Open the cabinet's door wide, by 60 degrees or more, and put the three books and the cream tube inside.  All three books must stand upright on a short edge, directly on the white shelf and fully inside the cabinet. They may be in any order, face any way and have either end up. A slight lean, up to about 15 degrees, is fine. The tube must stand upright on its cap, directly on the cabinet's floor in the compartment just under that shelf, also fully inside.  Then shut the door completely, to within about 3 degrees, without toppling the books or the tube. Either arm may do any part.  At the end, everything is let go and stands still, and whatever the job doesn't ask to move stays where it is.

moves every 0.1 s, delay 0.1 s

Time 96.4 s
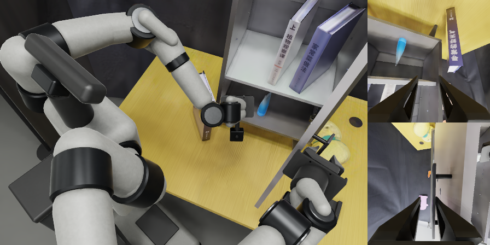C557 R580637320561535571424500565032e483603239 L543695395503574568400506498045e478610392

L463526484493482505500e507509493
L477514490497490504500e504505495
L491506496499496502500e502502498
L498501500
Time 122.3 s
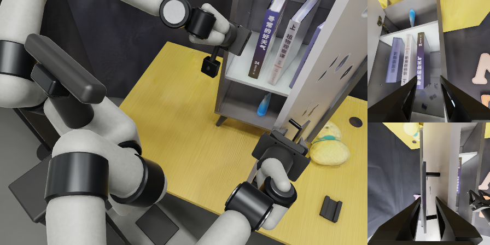C557 R564636332558534574422500562032e475608237 L541631406549565559423500564049e432573398

R489502509 L488505501500504499500
R489501509 L488504501501505499500
R489499510 L487505501501505500500
R490501508500499500500 L490502501500504499500
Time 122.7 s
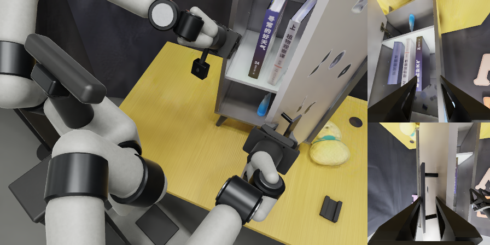C557 R559636336558534574421500561032e475609237 L536633406552564556427500568049e426573398

R491502508 L491503501500503499500
R491502509 L490505501501503499500
R489500512500499500500 L488506500501503499500
R489501512e504504499 L488505500500504499500
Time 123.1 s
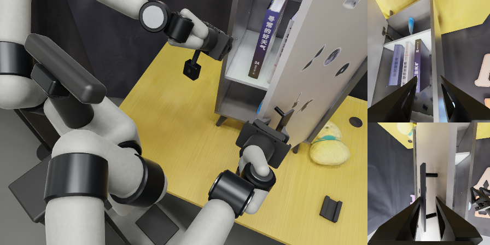C557 R556636339557534575421500561032e475609237 L531636407554564554429499571049e421573398

R489501513e505504499 L489504501500504499500
R488500513499498500500 L489504502501503499500
R490499511 L490505500
R491501511 L491504500501503499500
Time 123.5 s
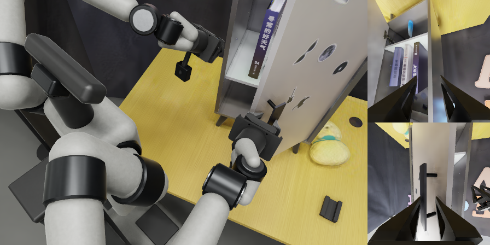C557 R552636344555534576419500559032e477610237 L526639407556564553431500573049e416574398

R491501512 L491505501501503499500
R489501514500499501500 L489506502
R489501515 L489505500501502499500
R490501515501498501500 L490505500501503498500
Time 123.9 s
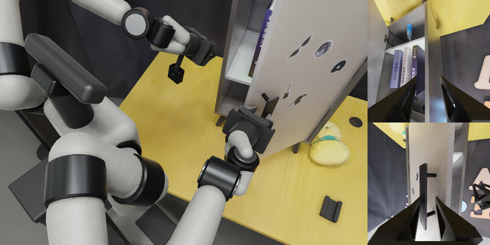C557 R549636349555534576419501559032e479608238 L522642408557563552433499574049e412574398

R490502514 L490506501501502498500
R492502511 L491504502
R492502512 L492504500
R492502513 L491504501501502498500
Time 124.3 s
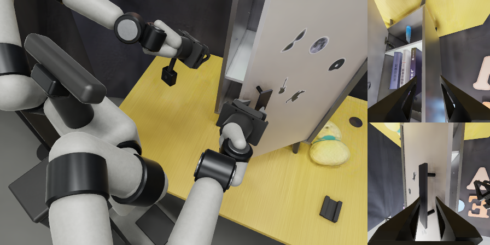C557 R547636353554534577418500558032e483605239 L518644409558562552434499575049e408575397

R491502515 L490507501
R491502515499499500500 L490507502
R492502515 L491505501501501498500e493497492
R492501515 L490506501e493497490
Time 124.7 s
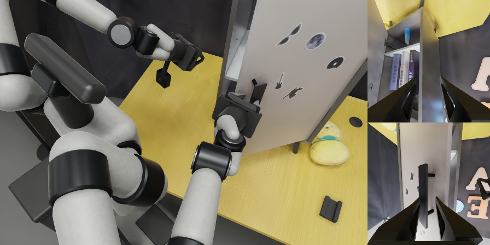C557 R544636359554534577418501557032e487602241 L513648410559561552434500575049e405576396

R493502513 L493503499502502498500
R494501513 L494503498502502498500
R495500514 L491507501
R494500516 L491507501501500498500
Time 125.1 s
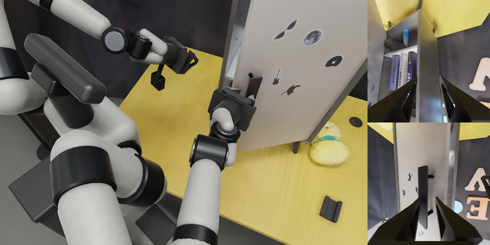C557 R542637363554535577418501557032e493598244 L509651411560560553434499576049e403576394

R493500516 L491507501
R493501516 L491507500501500498500
R494501516 L491506501
R495501513 L493505500502501499500
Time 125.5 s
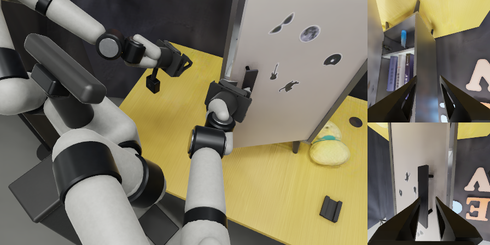C557 R541637369554534577418501557032e499594248 L505655411561558554434500575049e400577394

R496501513 L494505501502501498500
R497501514 L494505500
R497501516500501501500 L493507500500500499500
R498502516 L494506500501499498500
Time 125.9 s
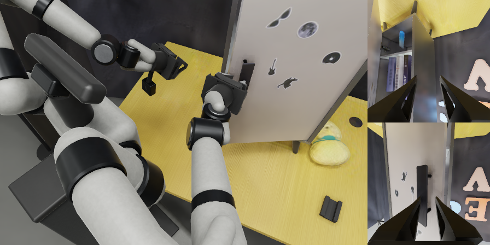C557 R539636375553534577418500557032e505590253 L502657413561556556433499574049e399578394

R499502515e512486520 L493506500e492510506
R499502514e510486521 L491509500e490512507
R498498513500501498500 L492509501500499500500
R499496515 L497503501
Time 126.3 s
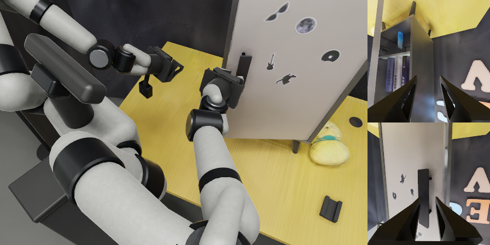C557 R538637381554535577418500557032e510586260 L499659413562554557432499573049e397581395

R501499514 L500502498
R502501515 L501500498
R501502515500502501500 L501500498e494508505
R501502515 L501500498e493509506
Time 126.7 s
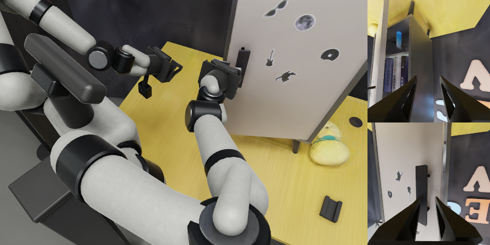C557 R538636386555534576419500558032e514584267 L498660413561554558432499573049e396581396

R500502515e507490522
R501502512e504490519
R500500513500501499500
R500499515
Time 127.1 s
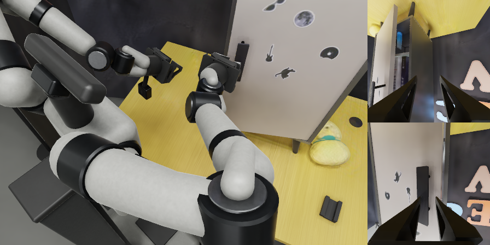C557 R538637391556534576419500559032e517581274 L498661413561554557432500573049e395583397

R502500515 L501498500
R503501515
R503502512500502501500 Le495506504
R503502512e502494518 Le495507504
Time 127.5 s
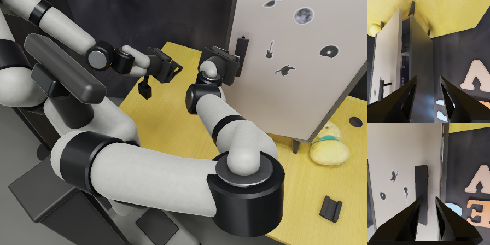C557 R539637397556534575420500560032e520580280 L499660413562553557432499574049e395583397

R503501514e502494519 L499502501
R502499516500501499500
R502501515
R502500512
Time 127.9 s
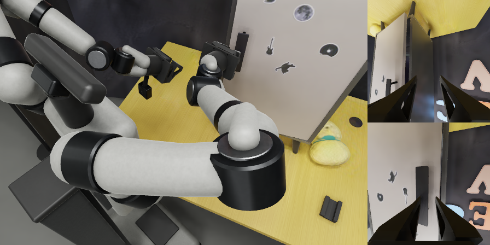C557 R540637403557534575421500561032e521579287 L499660413562554557432500573049e394585398

R503501511
R504501512
R503502510500502501500
R503502510
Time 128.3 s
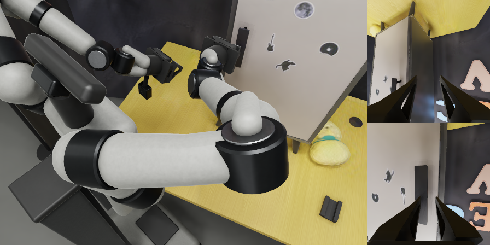C557 R541637407558534574421500561032e523579291 L499660413562554557432500573049e394585398

R504501511
R504500508
R502501503
R498498497
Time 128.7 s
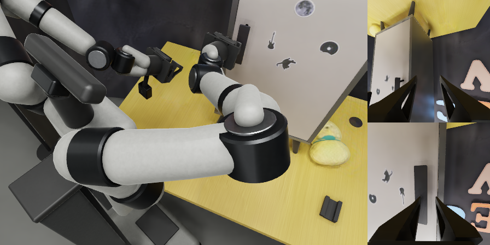C557 R541636410558534574421500562032e524579293 L499660413562554557432500573049e394585398

R496495493
R495492491 Le497504502
R496492491 Le497504502
R497493491
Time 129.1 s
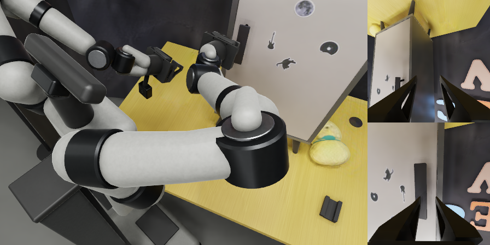C557 R539634407558534574421499562032e522578291 L499660413562554557432500574049e393585398

R496494492e490493493
R497495493e491494495
R497496495
R495497496
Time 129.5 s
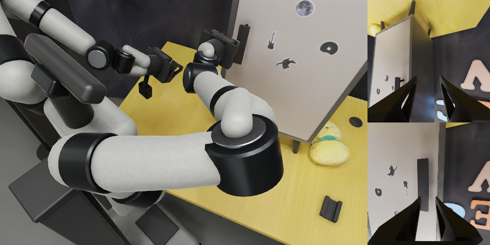C557 R538631405559534573422500563032e519576288 L499660413562554557432500573049e393586399

R497496495
R497496495
R497497495
R497497495
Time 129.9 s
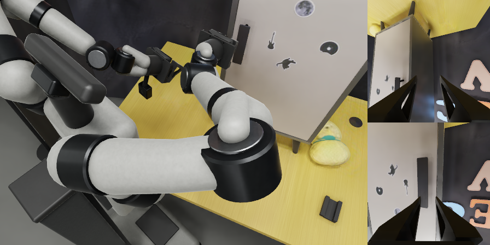C557 R537630404559534573422499563032e518576287 L499660413562554557432500573049e393586399

R497497496
R497498496e492495497
R497498496e491494497
R496497497
